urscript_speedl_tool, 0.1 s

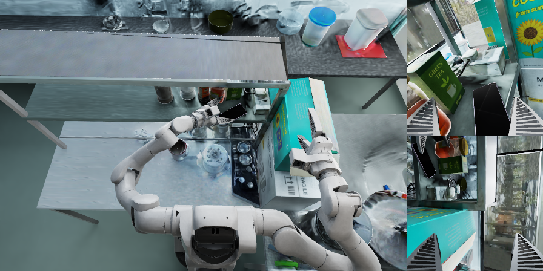R 385 776 451, 3 33 94, 2 -94 33, 119. L 122 1032 687, 70 43 57, 42 39 -82, 119. Camera 1115, 0 89 46, 100 -1 0

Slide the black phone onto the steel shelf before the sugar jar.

speedl(in_tool([0.000, 0.000, 0.000, 0.00, 0.00, 0.00]), a=5) # right
rq_move(0) # right
speedl(in_tool([0.036, 0.044, 0.060, -0.14, -0.15, 0.41]), a=5) # left
rq_move(2) # left
